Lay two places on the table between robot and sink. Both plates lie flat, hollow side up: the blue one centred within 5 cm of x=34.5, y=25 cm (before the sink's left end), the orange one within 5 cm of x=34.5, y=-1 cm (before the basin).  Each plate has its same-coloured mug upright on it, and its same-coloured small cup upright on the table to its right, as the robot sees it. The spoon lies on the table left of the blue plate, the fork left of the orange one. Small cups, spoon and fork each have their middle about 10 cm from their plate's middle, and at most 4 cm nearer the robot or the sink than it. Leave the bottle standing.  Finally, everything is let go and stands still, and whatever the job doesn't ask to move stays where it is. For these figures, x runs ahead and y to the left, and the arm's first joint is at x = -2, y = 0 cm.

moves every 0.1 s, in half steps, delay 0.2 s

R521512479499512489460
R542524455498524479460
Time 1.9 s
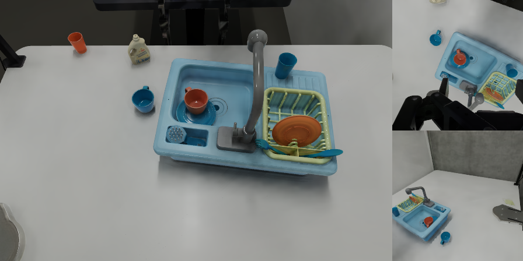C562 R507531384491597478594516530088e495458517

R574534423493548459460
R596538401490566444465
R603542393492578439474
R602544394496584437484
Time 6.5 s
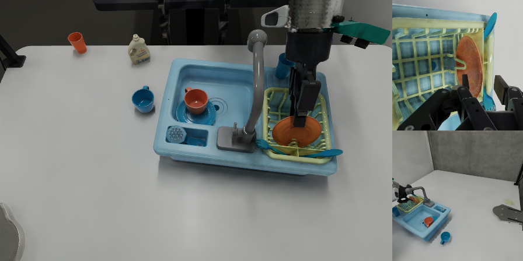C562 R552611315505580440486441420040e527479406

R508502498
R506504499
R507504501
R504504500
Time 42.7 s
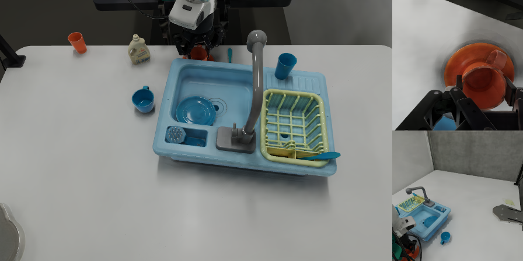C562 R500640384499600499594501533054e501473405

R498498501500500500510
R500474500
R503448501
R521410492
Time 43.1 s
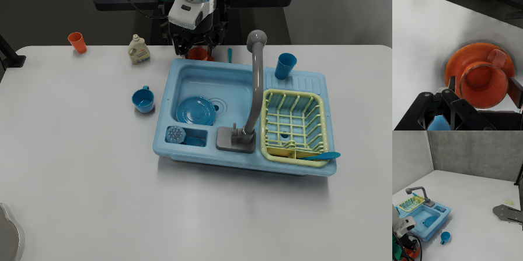C562 R500640384500600499595500533070e500472406

R539374488
R565346479
R581332474503504501500
R590334471501506502500
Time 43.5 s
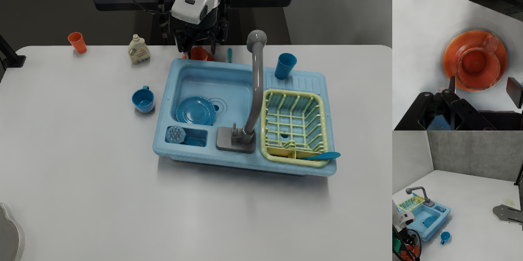C562 R504633380501600499594500534070e500466412

R595344471502508504500
R605364468502508504500
R616382459504510503500
R626408444504510503500
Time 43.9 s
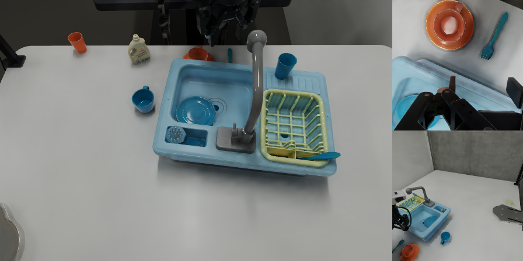C562 R519611373501600498594499534070e501452431

R636430433504510503500
R631464431505508502500
R620492432505508502500
R589522445507506501500
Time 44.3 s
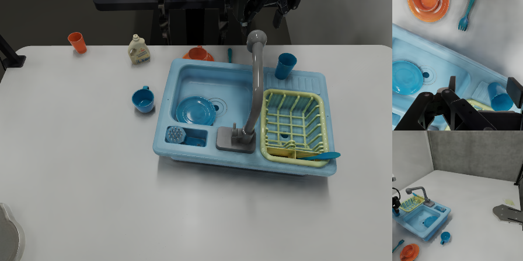C562 R537596363500600497595501533070e505448439

R560542455506506504500
R531540473506506504500
R513530485504504504500
R504516494504504504500
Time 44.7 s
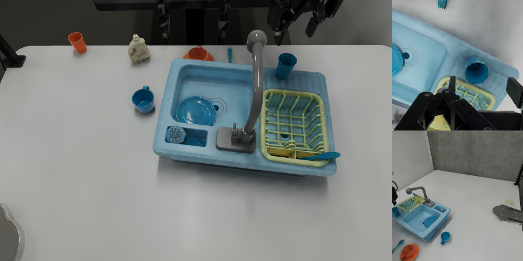C562 R551596355502600498595499531070e508452432

R501506497503504505500
R502500499501502506500
R501500502501502506500
hold
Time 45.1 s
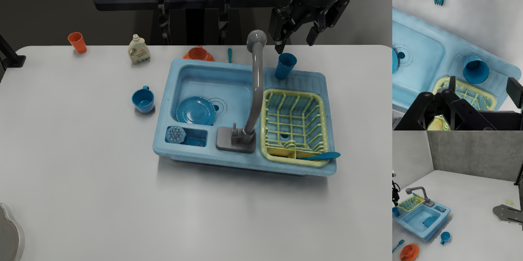C562 R552599354502600499595499530070e509454428

hold
hold
hold
hold
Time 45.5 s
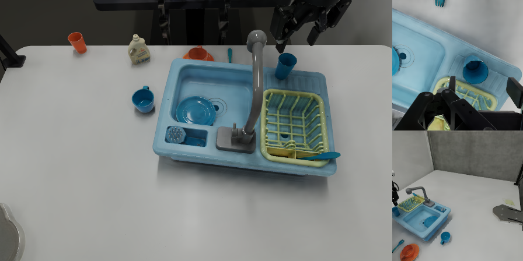C562 R552599354500600499595501530070e509454428

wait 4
R501516497
R500532496
R500548496
R503556492
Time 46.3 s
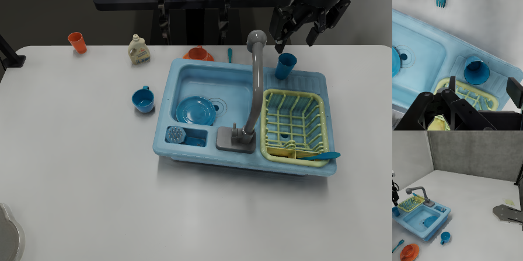C562 R552599354499600500595501530070e510454428

R505554493
R507548492
R507542492
R507536492
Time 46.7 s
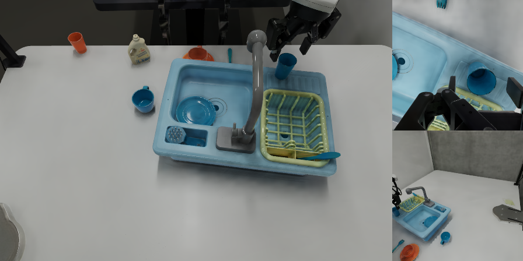C562 R551607354498600501595502530070e510457423

R507532492
R507528492
R508518494
R506510495
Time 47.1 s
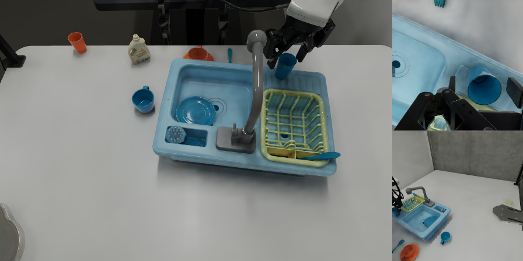C562 R551612354498600501595502530070e511460419

R506504495
R505500493
R505500493
R504500496
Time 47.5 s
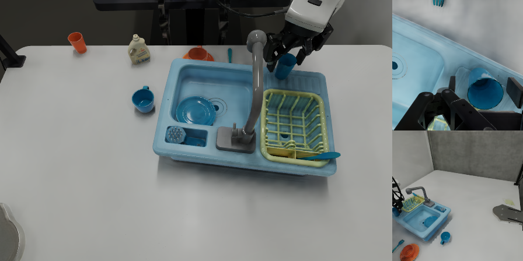C562 R551614354498600501595502530070e512462418

R504500498
hold
hold
hold
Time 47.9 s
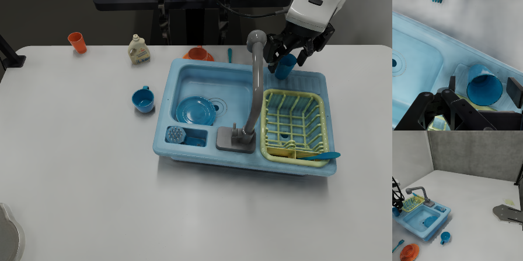C562 R552614353499600500595501530070e512462417

R497500504
R497500504
R497500504
hold
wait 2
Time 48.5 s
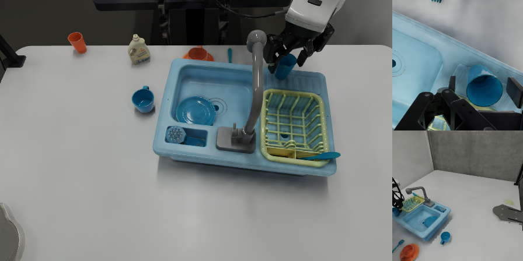C562 R552614353499600499595501530070e512462417

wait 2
R500498500501500502460
R500498500501500502460
R500498500503502501460
R500498500503502501460
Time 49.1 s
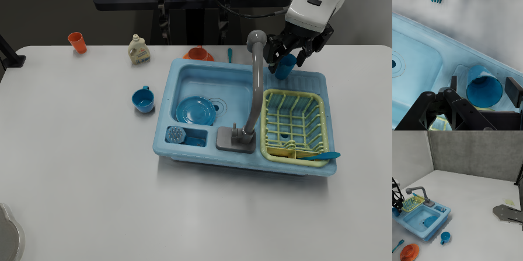C562 R552614353499600499595501530062e512462417

R500498500503500501460
R500498500503500501461
R500498500503500501462
R500498500503500501462
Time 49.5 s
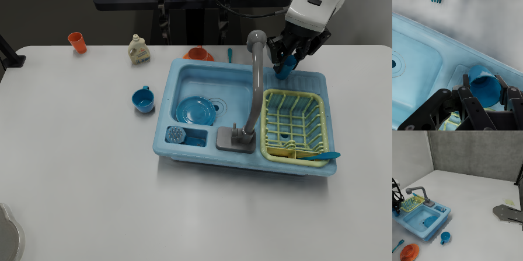C562 R552614353499600499596501530038e512462417

R500498500500500500462
hold
hold
hold
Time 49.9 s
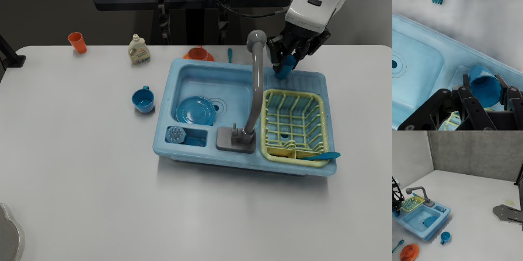C562 R551614353499600500596501529038e512461418

hold
R502478504
R501458506
R494444546
R482436585
R465464627
R446494654
R438548640
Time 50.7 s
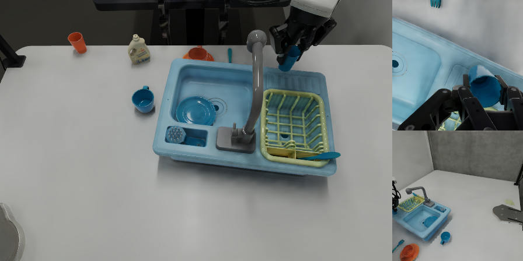C562 R552608358499600500596501529038e511458423

R436592619
R444624581
R457642553
R476634528
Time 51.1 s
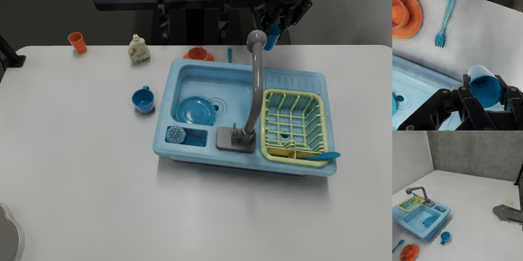C562 R544614376498600500595502530038e511455428

R488620512
R500592500
R505570491
R506550490
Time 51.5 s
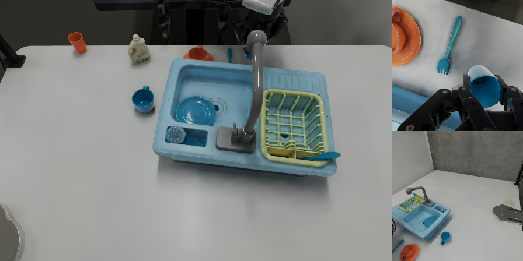C562 R538631383498600501596502529038e518464417

R505538491
R504526494
R504518496
R503512496
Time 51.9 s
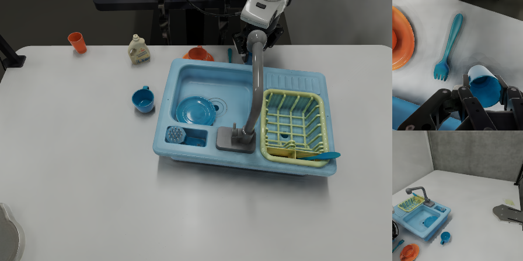C562 R539637382498600501596502529038e522470412

R503510496
R502510499
R500508500
R500506500
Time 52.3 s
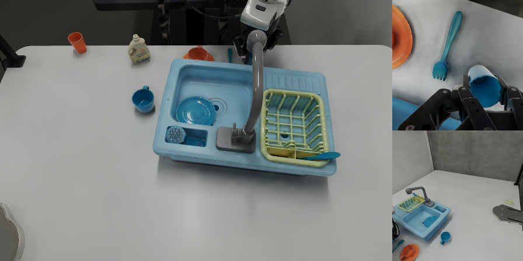C562 R539638381499600500596501529038e523471411

hold
hold
hold
hold
